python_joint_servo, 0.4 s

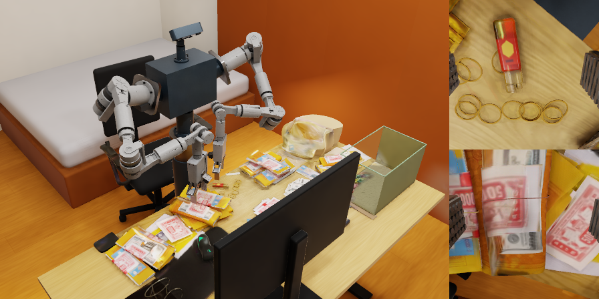R joints -30 61 35 -113 73 98 62, 331 -224 143, 0 0 -100, 39 -92 0, 79. L joints 20 109 -21 -95 -63 100 28, 199 0 69, -3 -1 -100, -59 81 1, 80. Camera 1405 -1048 1299, -61 55 -56, 67 74 0
right.servo_j([-0.516, 1.057, 0.616, -1.967, 1.280, 1.703, 1.084])
right.gripper.move(0.079)
left.servo_j([0.353, 1.904, -0.374, -1.657, -1.092, 1.746, 0.482])
left.gripper.move(0.080)

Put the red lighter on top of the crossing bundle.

right.servo_j([-0.518, 1.059, 0.614, -1.970, 1.277, 1.700, 1.080])
right.gripper.move(0.080)
left.servo_j([0.300, 1.949, -0.298, -1.576, -1.110, 1.674, 0.399])
